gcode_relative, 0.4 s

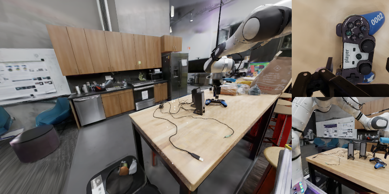R 465 -429 62, -6 10 -99, -49 87 12, 88. Camera 149 497 364, 81 -51 -30, -55 -83 -9

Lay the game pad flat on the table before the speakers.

G91 G1 X-1.1 Y0.6 Z-20.2
